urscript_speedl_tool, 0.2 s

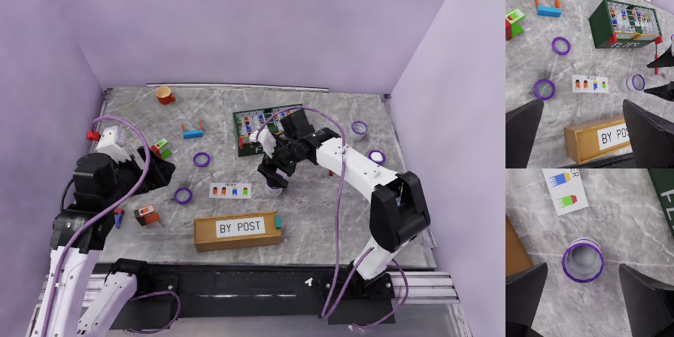R 84 836 481, -56 81 17, 29 -1 96, 81. L -222 679 392, 27 42 87, 88 -46 -5, 87. Camera 965, 2 86 51, 100 -2 0

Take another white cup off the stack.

speedl(in_tool([-0.040, -0.004, 0.040, 0.02, -0.02, 0.03]), a=5) # right
rq_move(17) # right
speedl(in_tool([0.000, 0.000, 0.000, 0.00, 0.00, 0.00]), a=5) # left
rq_move(0) # left
